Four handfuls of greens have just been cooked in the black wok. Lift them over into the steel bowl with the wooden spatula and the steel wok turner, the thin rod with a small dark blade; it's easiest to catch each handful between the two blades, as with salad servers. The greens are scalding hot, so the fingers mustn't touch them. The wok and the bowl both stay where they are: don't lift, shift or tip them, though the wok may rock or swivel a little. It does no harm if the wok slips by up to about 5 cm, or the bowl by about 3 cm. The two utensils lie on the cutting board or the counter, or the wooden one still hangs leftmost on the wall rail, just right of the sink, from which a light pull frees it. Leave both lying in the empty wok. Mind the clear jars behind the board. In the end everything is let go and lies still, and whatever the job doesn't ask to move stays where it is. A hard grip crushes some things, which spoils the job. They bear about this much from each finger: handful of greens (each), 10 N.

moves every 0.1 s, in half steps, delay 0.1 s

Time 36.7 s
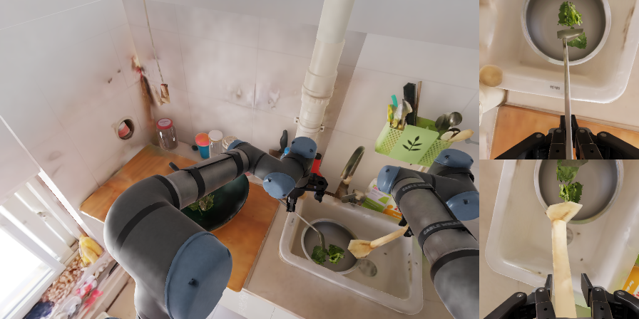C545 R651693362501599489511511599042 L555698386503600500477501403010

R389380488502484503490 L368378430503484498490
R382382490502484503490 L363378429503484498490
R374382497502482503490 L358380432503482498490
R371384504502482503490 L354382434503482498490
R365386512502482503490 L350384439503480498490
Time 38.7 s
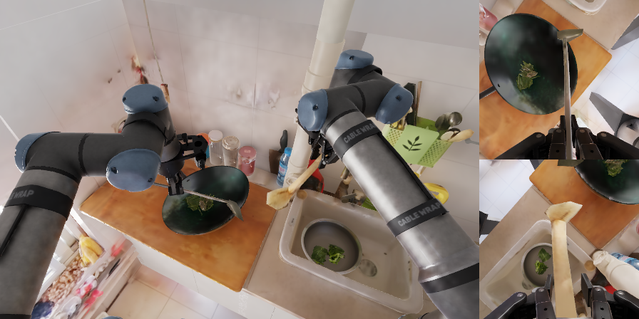C545 R564640392495600493463504593042 L462644363505599510525509403010

R347520626501470506490 L367518513505470497490
R348530628503470505490 L373528514505470497490
R353542627503470505490 L378540518505470497490
R356552628503470505490 L383550520505470497490
R360562628501470506490 L389562521505470497490
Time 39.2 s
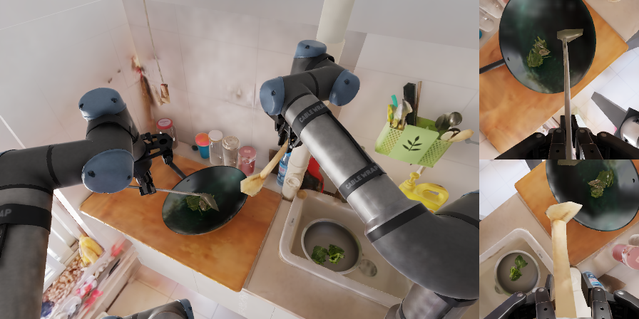C545 R542643411493600494449502586042 L442647366505599513540510409010

R363572628501470506490 L393570521505470497490
R368582625501470506490 L400580521505472497490
R370590624501470506490 L405588521505472497490
R375600621503470505490 L411598519506472499490
R378606619503470505490 L417606518506472499490
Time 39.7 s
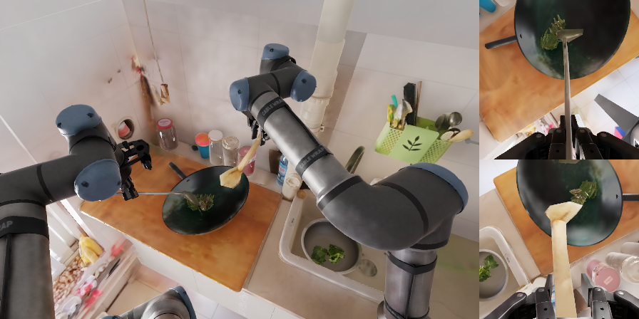C545 R523652428491599494437499578042 L428657369504599516552511415010

R386612612503470505490 L424612518503472498490
R390616607503472505490 L431616517503472498490
R410600587501476506490 L445600513503476498490
R428586570500482504490 L457584510503482498490
R451560546499488503490 L471556506502488499490
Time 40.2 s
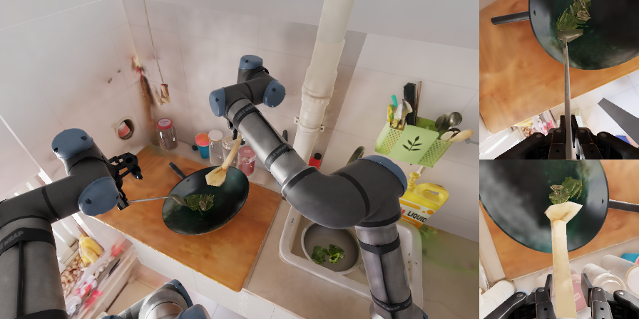C545 R507668445489599494427496568042 L417673371502598518563513424010

R470540528501492502490 L483536503502492499490
R483524515 L492520502
R491514508 L497510502
R496508505 L498506501
R497508502
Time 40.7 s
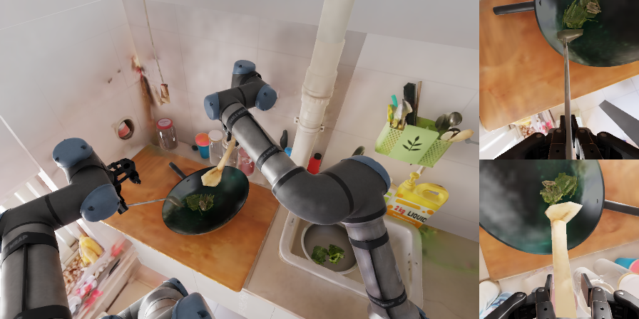C545 R502673449489599494424495565042 L414679372502598519567513426010

R498506501
hold
hold
hold
hold
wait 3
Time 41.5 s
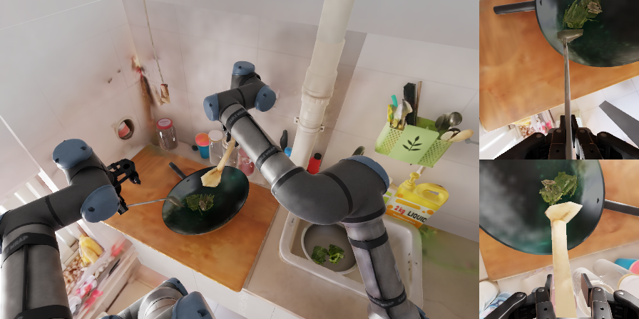C545 R502674449489599494424495564042 L414679372502598519567513427010

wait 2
R497508499500498500490 L505504497498498501490
R493518500497496499490 L511512495499496503490
R484542500497492499490 L526528489498490504490
R472564501497486499490 L539542483496484505490
R468580501497484499490 L545554482496482505490
R464590499497484499490 L547560481497480507490
R467584496497486502490 L538560489498484504490
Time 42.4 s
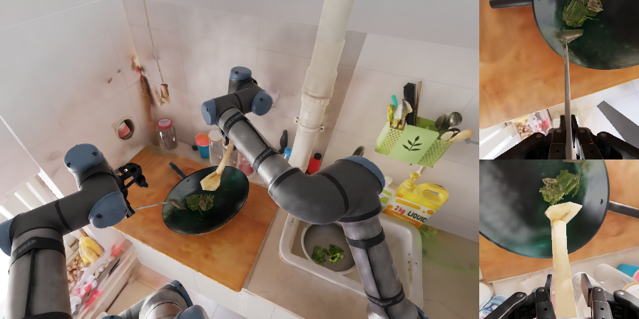C545 R499682449490599492420496560042 L419684370499598518571513431010

R471576494495490503490 L528560497501490502490
R473562491493492504490 L522556505503494498490
R474552488491496508490 L517554513506498494490
R477544486489496509490 L515550517509500492490
R477536486489498509490 L516546518511500491490
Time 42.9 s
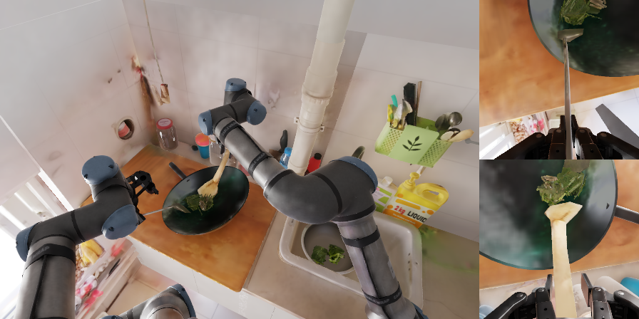C545 R495692448488599488418497557042 L423693370499598519574514434010

R483530487491498508490 L513538518509500492490
R485524488491498508490 L511530514509500492490
R490516492494498506490 L507520512506502494490
R493508493496500505490 L505510509504502495490
R497494495 L504496507
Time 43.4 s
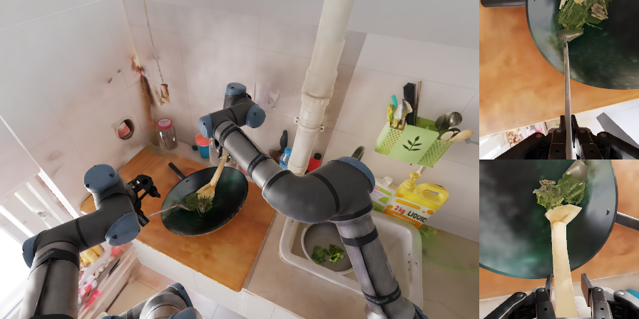C545 R492695446484597484417496556042 L424697373502597523574514434010

R498480497 L505484504
R501464497497500502490 L507472503
R501450497 L507460503502500499490
R502450499 L507462503
R502458499 L507466503
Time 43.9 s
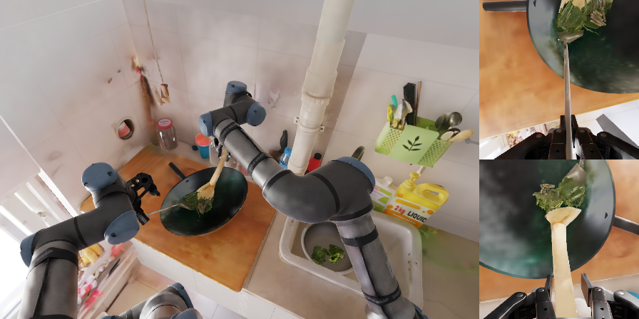C545 R492691446483597483417496556042 L425694373503597524574514434010

R502472499 L504476502
R503484501 L503484501
R501490502 L501490502
R501494502 L501494502
R501496502
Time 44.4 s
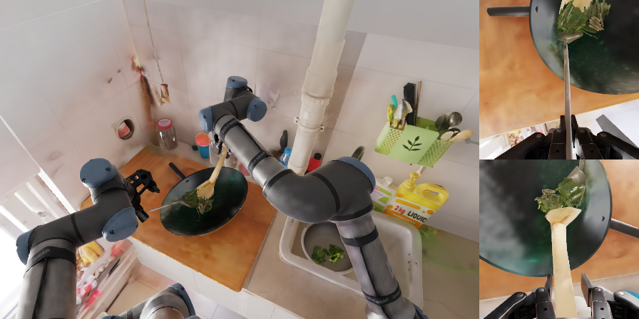C545 R492688445483597482417496556042 L426691373503597524574514434010

hold
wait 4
R508488490 L504488495502502499490
R516474481500504500490 L508476490501504497490
R537442456499510498490 L517444478499510498490
R555408433501514497490 L523416469499514498490
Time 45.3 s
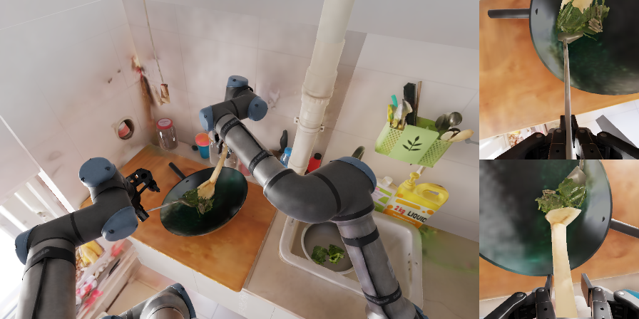C545 R493687445483597482418496556042 L426689373504597525574514434010

R575384412500520496490 L533394459499518498490
R589368396499522494490 L542378453499522498490
R601364385499526494490 L549374449499524498490
R608364378499526494490 L555372448498526497490
R614368372499528494490 L561378446498528497490
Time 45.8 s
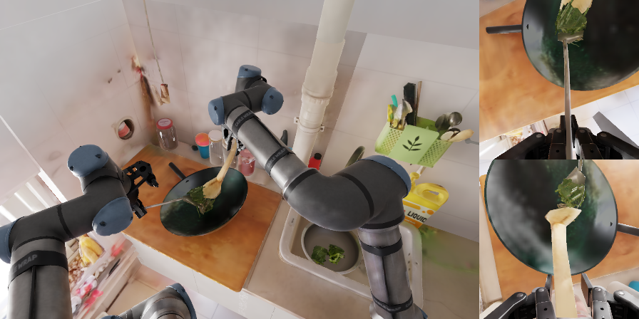C545 R505668430483597484424498565042 L432672367508597523566512426010

R621374368499530494490 L568384447498530497490
R626384365498530492490 L574394448496530498490
R632392363498532492490 L580404451496532498490
R640406361498532492490 L588418453496532498490
R644416360499534491490 L595428456498534497490
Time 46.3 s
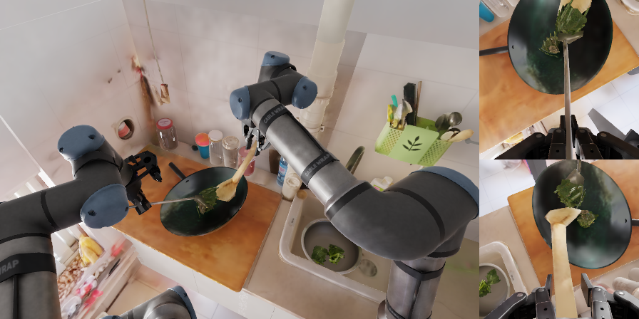C545 R524650411484598485435501576042 L443656359513597520554510417010

R652432361499534491490 L605446461498534497490
R659446361499536491490 L613460466498536497490
R665466364499536491490 L623480474498536497490
R669482366498538492490 L631496481495536496490
R673504373498538492490 L641518489495536496490
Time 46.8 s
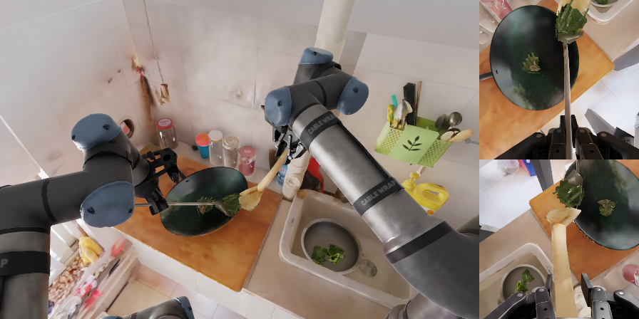C545 R547641390486598487450504587042 L460649354518597516538508408010

R676520378498538492490 L648534496496536498490
R680540388498536492490 L655556504498536497490
R681554397496536490490 L662572511498536497490
R681570408499534491490 L664590519498534497490
R679584417499534491490 L668604526496534498490
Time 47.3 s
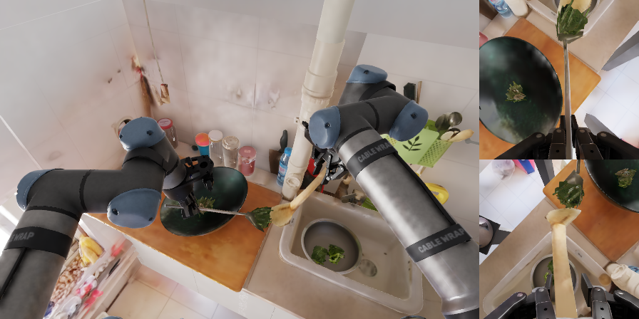C545 R571645375488599488466507594042 L480655354522597511522506403010

R674596429499532491490 L670616532496532498490
R672604437498532492490 L670624537496532498490
R665612448498530492490 L666632542496530498490
R662616455499528494490 L663636544498528497490
R657622465499526494490 L660640547498526497490
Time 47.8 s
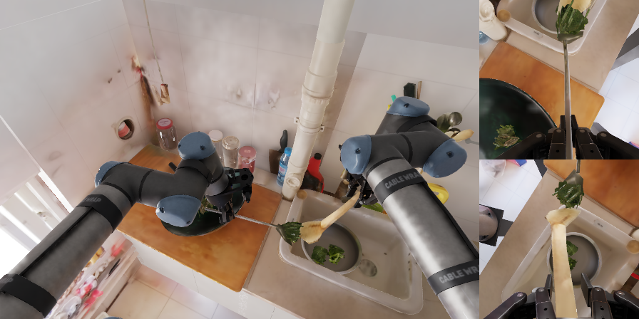C545 R598659365490599489483509598042 L505671360525597505505504400010

R651624471499524494490 L658642551498524497490
R648628478499524494490 L654644553498524497490
R644630482499522494490 L655644558498522497490
R636632489499522494490 L648644557498522497490
R631632492499520494490 L640646557499520498490
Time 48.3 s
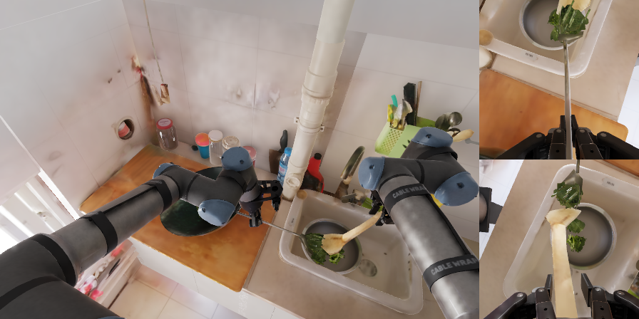C545 R620678361492599490496510599042 L529692368527596501493503400010

R607628495498516497490 L616638548499516498490
R587622496498514497490 L592632540499512498490
R557604498499508498490 L563608527499508503490
R536588497 L540586515500506504490
R521558496500502496490 L524548509501504509490
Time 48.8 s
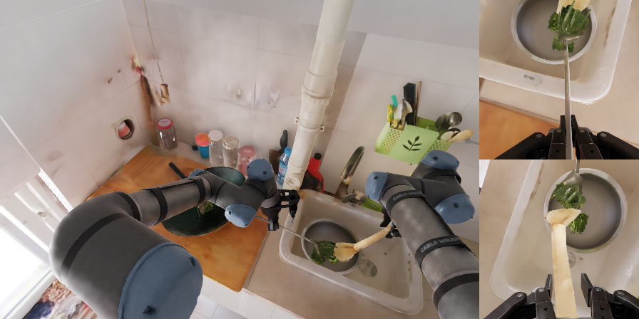C545 R635696361493599490505511599042 L545712375527596498485502401010

R512534497 L514518503502502515490
R510514496499500494490 L510490501503500517490
R508500498499500494490 L509474499504500521490
R506492499498500492490 L507464500504500521490
R505488497498500492490 L507458500503500524490
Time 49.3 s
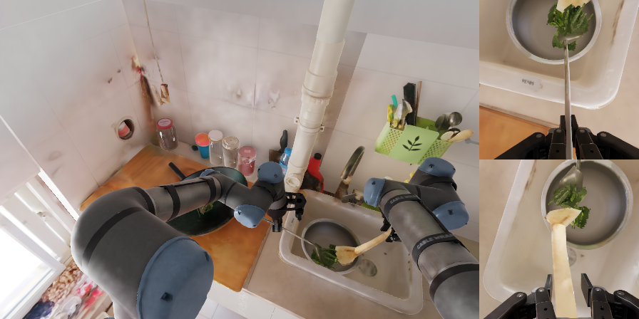C545 R638701361495599489505511599042 L548714376521598499484502401010

R504484500499500491490 L507458500503500524490
R504482500500500493490 L508456498503500524490
R504484500500500493490 L506464499503500520490
R504486500 L504470500502500515490
R502490499 L503480501502500511490
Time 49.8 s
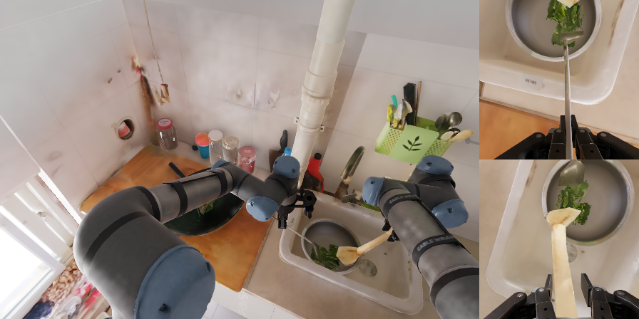C545 R639699360499599489506511599042 L549708375509600500483502401010

R500492500 L500488500501500506490
R500494500 L500496500
hold
hold
hold
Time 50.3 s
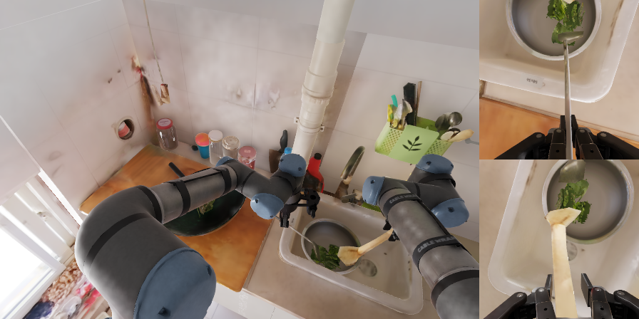C545 R639698360500599489506511599042 L550706375506600501483502401010

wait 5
R503490501 L497488499
R506480499 L494478501
R501452497 L477450500
R495426496 L462424500
R469402495 L434402496501498497490
R445386494500498500490 L410386491
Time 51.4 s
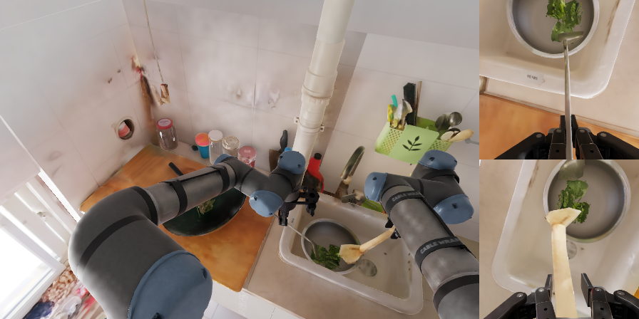C545 R639692360500599489506511599042 L547700375505600501483502401010

R416376497500496500490 L388380489500496496490
R397372500 L371378485499494494490
R384370505500494500490 L362378488499494494490
R377370510499494503490 L357378492499494494490
R374372516499494503490 L354380498500494493490
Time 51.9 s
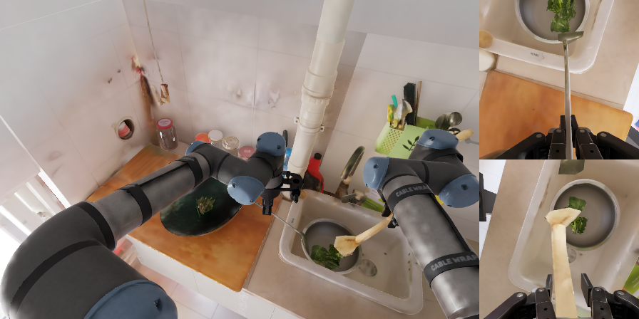C545 R627675360500599489504511599042 L531684374507600501486502401010

R371374523499492503490 L351382502500494493490
R368378529500492500490 L348386508499494491490
R365380536500492500490 L345390515499494491490
R363386544500494500490 L343396523498492492490
R363390551500494500490 L343398530499492491490
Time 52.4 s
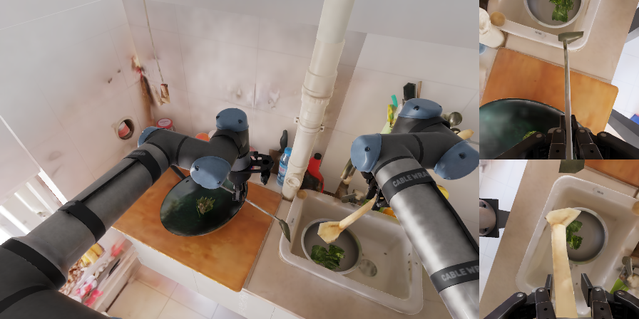C545 R605654365500599489500511599042 L506665376511599500489501401010

R361398559500494500490 L341406539500492493490
R357404566499494503490 L339412544500492493490
R356414574499492503490 L336422551500494493490
R352422581499492503490 L333430557499494491490
R352438588500492500490 L332444563499494491490
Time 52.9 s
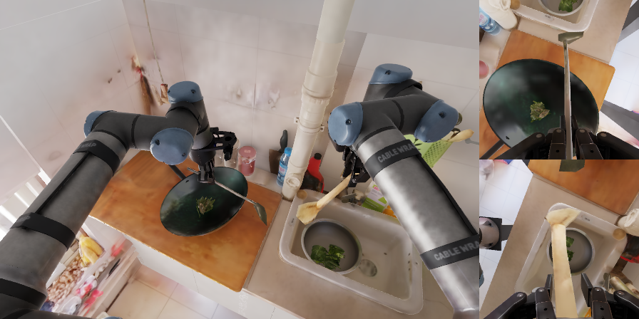C545 R586640374500599489497511599042 L484654382515599500493501400010

R351448593500492500490 L330456567499492491490
R350466596500492500490 L328474572499492491490
R351482601500494500490 L328490575499492491490
R351502601498494501490 L332512577499492491490
R352520602498494501490 L333528576499494494490
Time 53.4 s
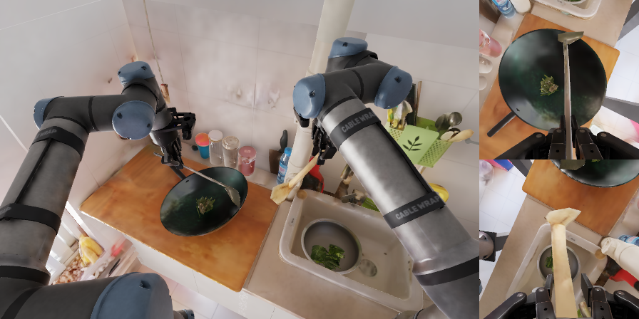C545 R562633389500599489493511599042 L456648393519598500497501400010

R356542598498494501490 L337550574499494494490
R359560595500492500490 L342566571499494494490
R367580589500494500490 L349586567500494493490
R372594583501494502490 L354600561500494493490
R381610573 L364618553500494493490
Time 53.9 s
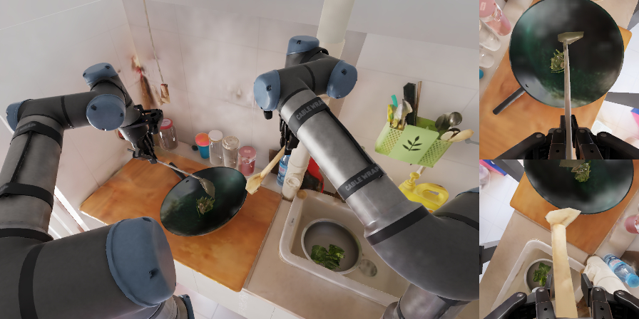C545 R541640404500599489489511599042 L433657404523597500500500400010

R385622565501494502490 L370630544499494494490
R395630555 L381636535500494496490
R403636545 L391640529500496496490
R422618534498496501490 L412620521
R437600524 L431600514
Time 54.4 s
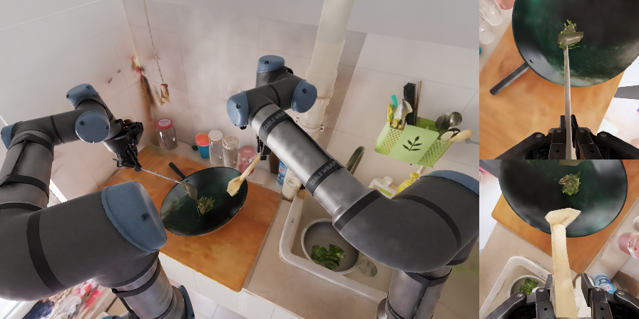C545 R527656412500599490487510599042 L416675410525597500503500400010

R460570515 L453568508
R475546508 L472542503
R486528504 L485524502
R494516501 L494512501
R498510501 L496506500
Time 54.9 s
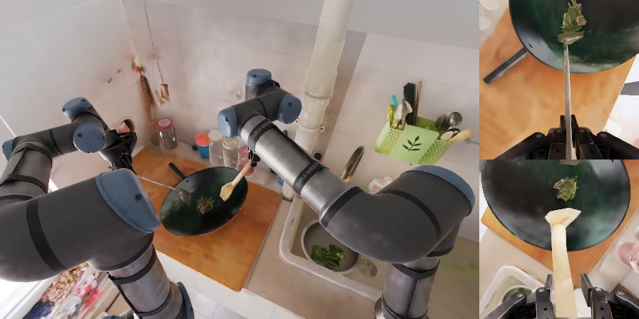C545 R520666414500599489486510598042 L409685411526597500503500400010

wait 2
R502496499
R502496499
R502496499
R502496499
R502496499
R501496502
R501496502
R501496502
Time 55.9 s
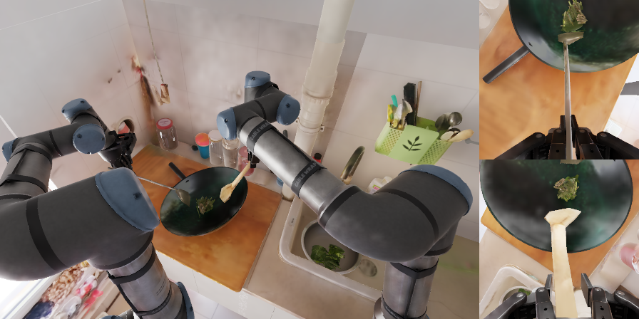C545 R520667414500599489486511598042 L408685411526597500503500400010

hold
hold
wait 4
R497510499 L503510501499498498490
R493518497 L504522500
R486538497497500499490 L508546498495498496490
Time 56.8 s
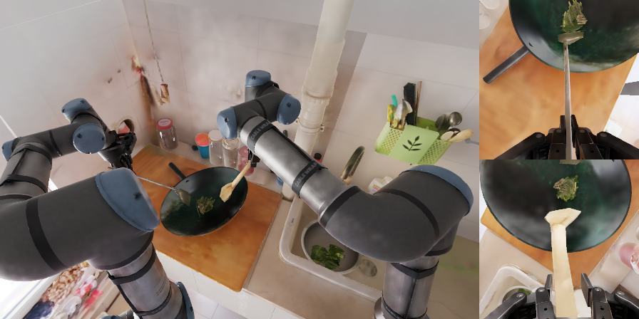C545 R520667414500599489486511598042 L408685411526597501503500400010

R480556494495500499490 L512572497492498495490
R474570492493500500490 L514586496490498495490
R471578492493500500490 L516594495490498495490
R474576492494500501490 L518588496491500494490
R477570493495500503490 L518580496493500493490
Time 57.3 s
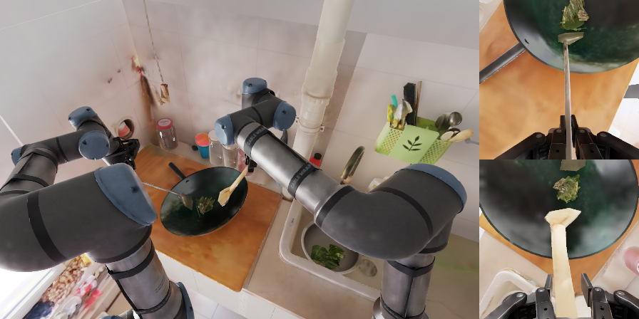C545 R518674414500599487486513598042 L410694411528596498504496400010

R480562494497500507490 L524568497496500490490
R478556495497500511490 L527558498499498487490
R478550495498500513490 L531550497501498486490
R478544495498500515490 L531542497500498484490
R482536497498500513490 L527534498501498486490
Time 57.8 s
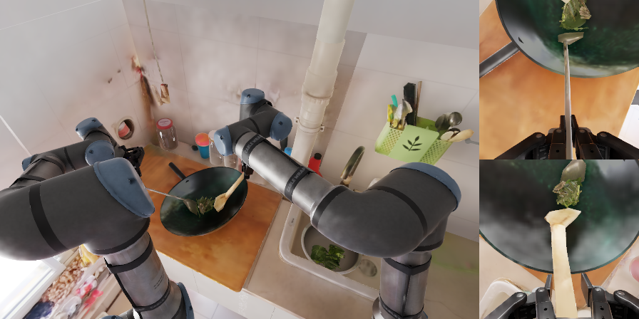C545 R515683413496599486485513598042 L414704411533594496504494400010

R485530498497500511490 L522528498500500488490
R489520497498500508490 L515518498499500491490
R493514497500500507490 L512510497501500495490
R500502496501500509490 L509496495504500495490
R505494492502500511490 L506484491507500496490
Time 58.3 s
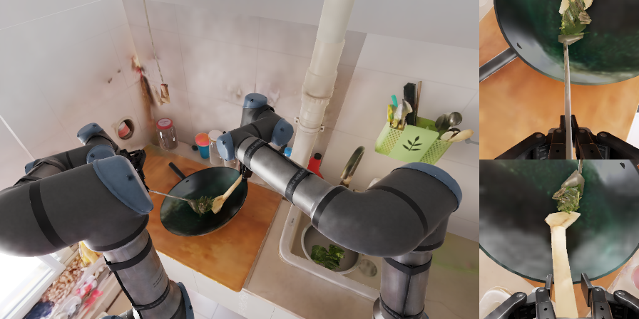C545 R513686413490598486485513598042 L417707411538593497504495400010

R511482491504500514490 L505468490510500496490
R514474489506500517490 L503458489512500497490
R514474492505500516490 L501460490512500497490
R512478493506500513490 L501464490511500498490
R509484495504500510490 L500476493508500498490
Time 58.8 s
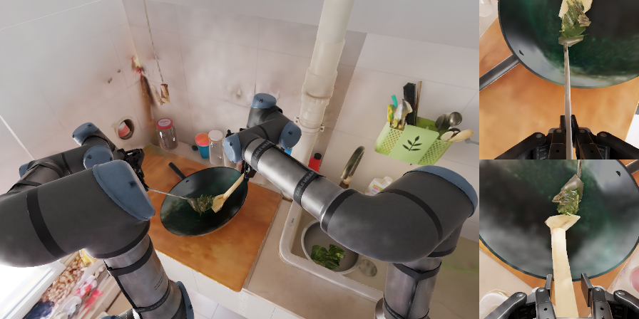C545 R514683412483598488484509598042 L417702409539592502504500400010

R504490495501500506490 L501486495
R502496496 L501494497
hold
hold
hold
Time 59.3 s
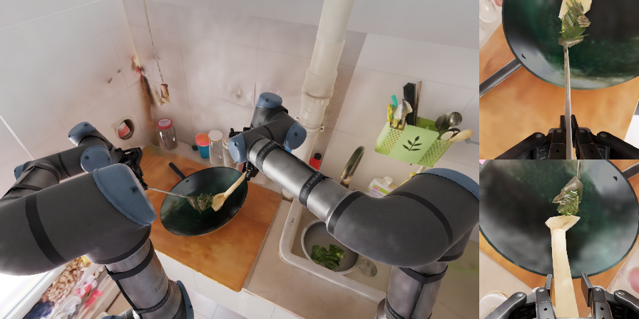C545 R515682411480597489483508598042 L417700409540592504504502400010

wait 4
R506486494 L507486496
R512472488500502500490 L512470493499502503490
R528438473501504502490 L527432486
R542408461501508502490 L541400479500506504490
R558384446501510502490 L557372475501508506490
R573368435499510503490 L573354470501510506490
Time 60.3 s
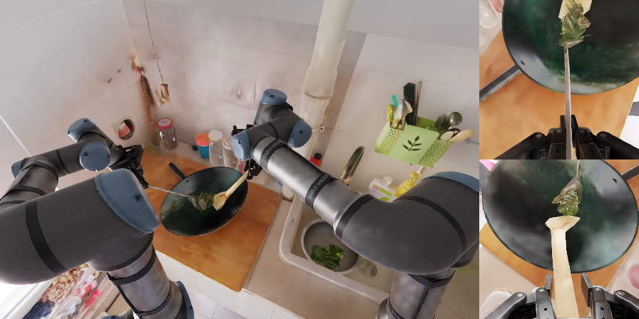C545 R518674408479597489485508599042 L421692407539592503503502400010

R587364428499512503490 L587346466501512506490
R596362423499512503490 L596344462501512506490
R606368421500512504490 L608350462501512506490
R615374420500512504490 L619356460501512506490
R627386420500512504490 L630368460501512506490
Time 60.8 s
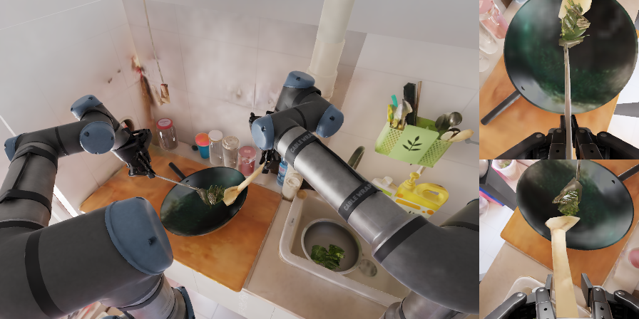C545 R532654397477597491491507599042 L435669402537593501497503400010

R638396418500512504490 L639378459501512506490
R646412418500512504490 L649392460501512506490
R655426420500514504490 L657406462501512506490
R661446423499514503490 L666426464501512506490
R667462424499514503490 L674442466501512506490
